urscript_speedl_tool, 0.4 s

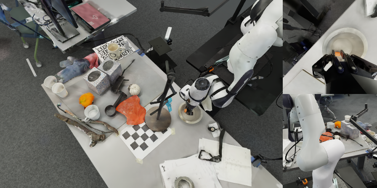R 302 1107 459, 1 100 2, -8 2 -100, 31. Camera 1128, 0 89 46, 100 0 0

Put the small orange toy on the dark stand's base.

speedl(in_tool([0.000, 0.001, 0.000, 0.01, 0.00, -0.01]), a=5)
rq_move(166)
